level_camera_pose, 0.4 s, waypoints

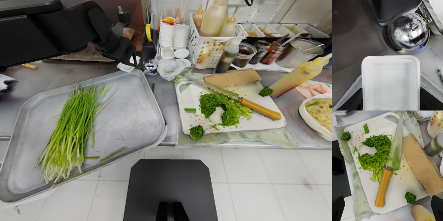R 335 82 200, -55 82 17, 29 0 96, 99. L -146 251 364, 19 90 38, 89 1 -45, 59. Base. Camera 340, 0 86 50, 100 0 0
R584521300445582517529500596099 L463563341519590538589501455059 B500500500

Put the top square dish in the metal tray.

L456569335522591536585500448054
